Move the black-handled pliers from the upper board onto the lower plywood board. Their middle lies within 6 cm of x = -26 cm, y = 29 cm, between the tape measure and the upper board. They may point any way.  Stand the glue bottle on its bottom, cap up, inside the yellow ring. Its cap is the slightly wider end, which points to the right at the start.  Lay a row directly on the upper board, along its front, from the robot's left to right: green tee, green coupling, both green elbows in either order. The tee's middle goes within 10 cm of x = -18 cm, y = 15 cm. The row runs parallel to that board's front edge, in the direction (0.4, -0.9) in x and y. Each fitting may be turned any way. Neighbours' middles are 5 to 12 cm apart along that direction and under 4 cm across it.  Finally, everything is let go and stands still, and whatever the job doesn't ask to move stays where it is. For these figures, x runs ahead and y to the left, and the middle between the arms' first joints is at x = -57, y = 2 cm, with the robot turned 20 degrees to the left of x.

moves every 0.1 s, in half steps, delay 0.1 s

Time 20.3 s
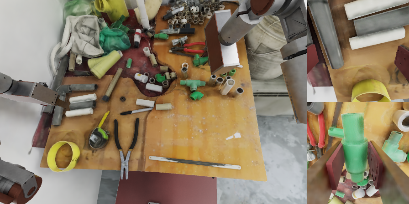C568 R530626334486596526507527404024e565573239 L388625298502600504599499484084e371604239

hold
R495502495500496500500e500502498
R483508478500482498500e501512494
R466516456499464496500e502526486
R451522434497450496500e503538477
R441528411497438496500e504546471
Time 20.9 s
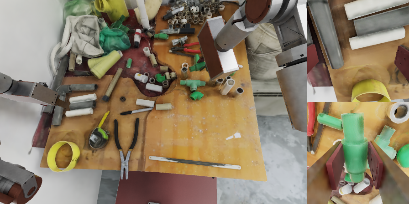C568 R523629326482596521532526409024e565578236 L388625298502600504599499484084e371604239

R433532392498428498500e505554465
R431536376498422498500e505554461
R431534364498420500500e504554459
R438532359496422503500e504550459
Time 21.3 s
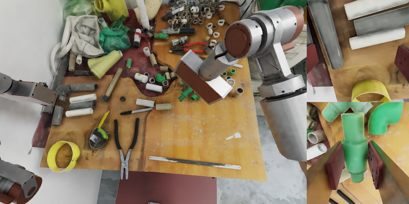C568 R508635300475597508578524442024e566589228 L388625298502600504599499484084e371604239

R449528366496426503500e505544461
R460522382499438504500e504536467
R471514407499454504500e504528473
R486510443498472502500e500514484
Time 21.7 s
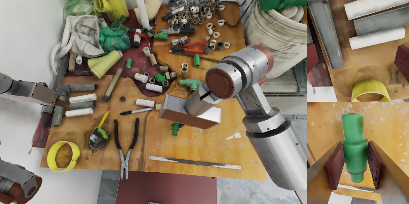C568 R499640274473596494595526484024e567596222 L388625298502600504599499484084e371604239

R495504478498490500500e499506494
hold
hold
hold
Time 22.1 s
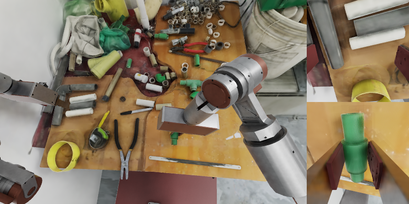C568 R498641272473596492596526489024e567598220 L388625298502600504599499484084e371604239

hold
R500510500e501504496
R500530500e503510490
R500534500e503510490
R500518500e501506494
hold
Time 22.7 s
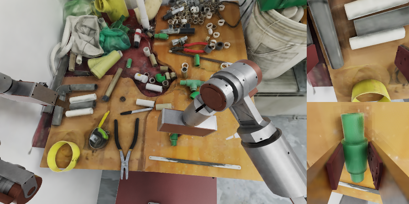C568 R498645271473596491596526489024e567599219 L388625298502600504599499484084e371604239

hold
hold
hold
R500498500500500500540
R502498500500500500540
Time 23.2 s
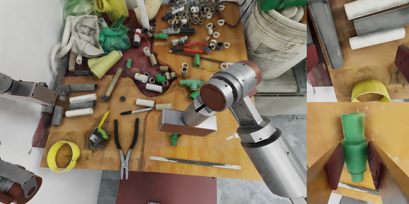C568 R498645271473596491596526489042e567599219 L388625298502600504599499484084e371604239

R505488503500500500531
R507476507500500500510
R507474507
R507474507
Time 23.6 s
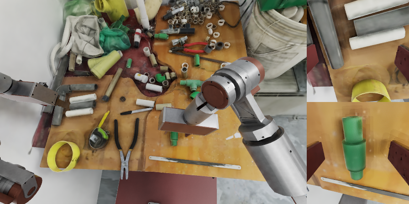C568 R499642272474596491596525489072e568598220 L388625298502600504599499484084e371604239

R505484505
R502494502
hold
hold
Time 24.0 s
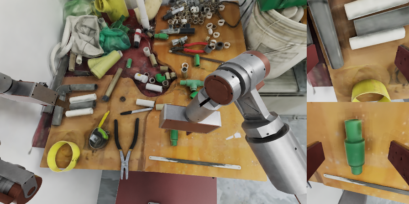C568 R500640273474596491596525489072e570596222 L388625298502600504599499484084e371604239

hold
R526502539517498490500e515494508
R584496628554494468500e544476526
R625472689577488455500e565462535
R604458651561488461500e554466529
R547476564526496482500e524484513
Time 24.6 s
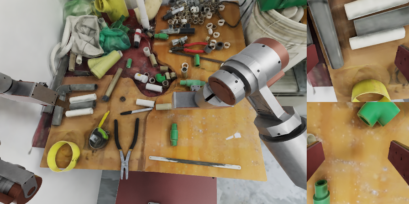C568 R521635303498594533600501501073e577592226 L388625298502600504599499484084e371604239

R512494513
hold
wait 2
R497524508e497506494
R497572521500496500500e494516487
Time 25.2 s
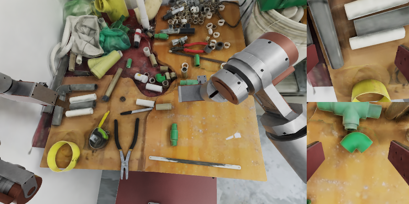C568 R521636306499594535600500502073e579591227 L388625298502600504599499484084e371604239

R501582520e496518484
R501542510e497510492
R500508500
hold
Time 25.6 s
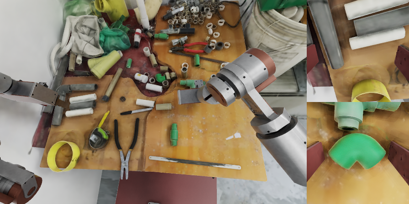C568 R521647308499594534600500504073e578593225 L388625298502600504599499484084e371604239

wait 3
R500500500500498500494
R500500500500498500494
R500500500500500500488
R500500500500500500488
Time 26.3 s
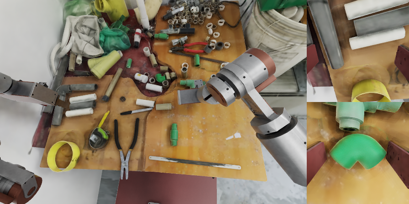C568 R521647308499594534600500505062e578593225 L388625298502600504599499484084e371604239

R500500500500500500488
R500500500500500500488
R500500500500500500488
R498500500500500500488
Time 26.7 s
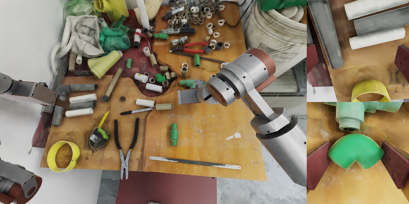C568 R521647308499594534600500505054e578593225 L388625298502600504599499484084e371604239

R498500500500500500494
R500500500500500500494
R501488496500500500494
R501478492500500500504
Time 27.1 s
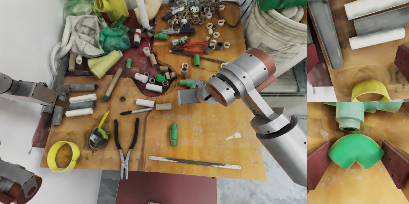C568 R521646308498594535600500505054e579593225 L388625298502600504599499484084e371604239

R499474492
R501474492
R501484494e487510492
R500494498e484512490
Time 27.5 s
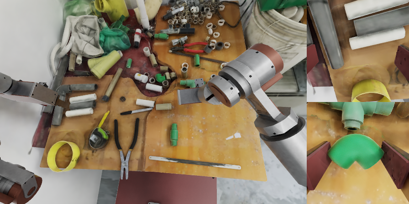C568 R522640307499594535600500504054e579593225 L388625298502600504599499484084e371604239

hold
hold
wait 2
R503502492e505504495
R512502466500502500500e520516483
